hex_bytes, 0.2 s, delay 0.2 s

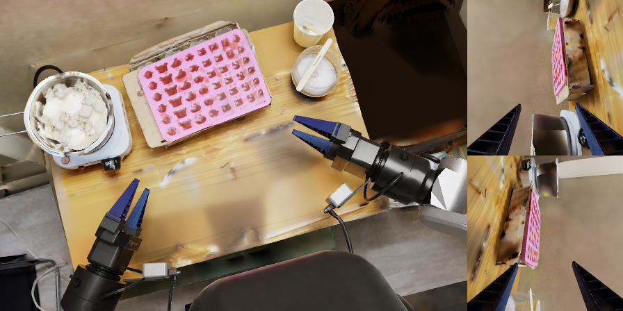R 117 814 194, -91 12 39, -10 -99 8, 79. L -166 818 80, 42 8 90, 4 99 -11, 79. Camera 946, 0 99 17, 100 0 0

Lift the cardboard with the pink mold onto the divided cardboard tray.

done
